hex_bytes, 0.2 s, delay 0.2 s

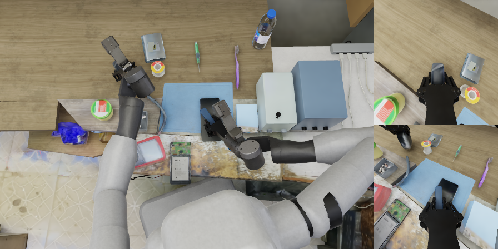R 85 1110 320, -40 68 62, 84 1 54, 24. L -236 1085 507, -38 76 52, 81 0 59, 39. Camera 1142, 0 96 26, 100 0 0

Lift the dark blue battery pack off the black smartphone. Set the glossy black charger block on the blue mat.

89A7A283895F8076B2FFF800800800800800800FFF
